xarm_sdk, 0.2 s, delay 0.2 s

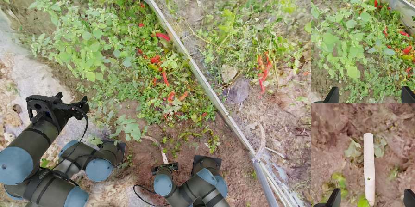R 7 -43 78, -18 -8 -98, -41 91 0, 88. L 372 357 451, 49 1 -87, 2 -100 0, 87. Camera 461 53 1092, -11 2 -99, 16 -99 -3
right.set_servo_cartesian([6.9, -42.9, 78.3, -179.7, -11.2, -155.7])
right.set_gripper_position(850)
left.set_servo_cartesian([372.4, 356.8, 451.1, 179.7, -29.5, 1.4])
left.set_gripper_position(847)

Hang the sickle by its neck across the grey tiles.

right.set_servo_cartesian([4.8, -43.0, 66.4, -180.1, -10.4, -155.1])
right.set_gripper_position(549)
